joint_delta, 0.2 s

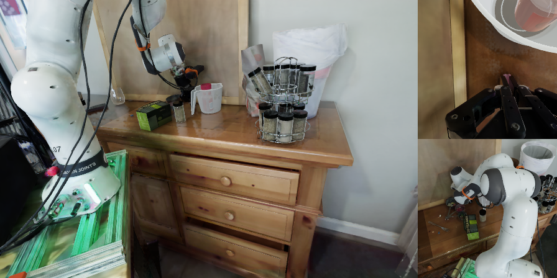R joints 10 29 37 -118 -48 140 -55, 447 420 17, 23 -5 -97, -68 -72 -13, 7. Camera 206 -599 347, 26 85 -46, 94 -34 -9

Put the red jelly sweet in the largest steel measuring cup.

R479442546488587478499493
